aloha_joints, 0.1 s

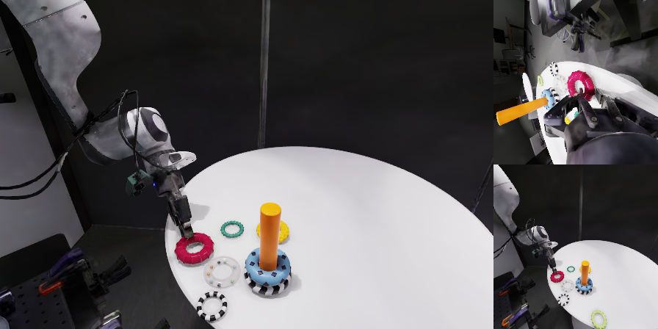R joints 37 27 -21 -134 -39 131 60, 424 -12 28, -12 -67 -74, 10 73 -68, 36. Camera 193 -486 503, 60 64 -48, 73 -68 0
[0.642, 0.470, -0.361, -2.342, -0.686, 2.292, 1.050, 0.41]

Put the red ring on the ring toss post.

[0.640, 0.475, -0.367, -2.351, -0.708, 2.318, 1.064, 0.41]
